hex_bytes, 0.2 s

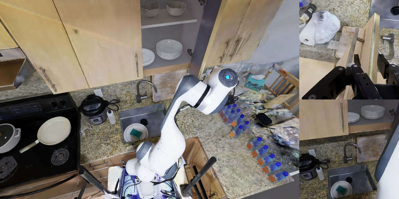R 286 655 592, 6 83 56, -95 21 -21, 33. Camera 1596, 0 77 63, 100 0 0

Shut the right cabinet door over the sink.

85F72D8C071654389DA17
